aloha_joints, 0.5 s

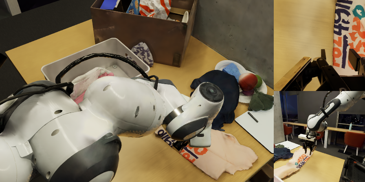R joints -1 41 7 -96 9 140 75, 682 96 87, 2 18 -98, 98 21 6, 45. Camera 228 -278 959, 39 57 -72, 83 -56 0
[-0.011, 0.721, 0.121, -1.681, 0.152, 2.437, 1.313, 0.51]

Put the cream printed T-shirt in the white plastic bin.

[-0.014, 0.882, 0.115, -1.586, 0.155, 2.503, 1.304, 0.51]
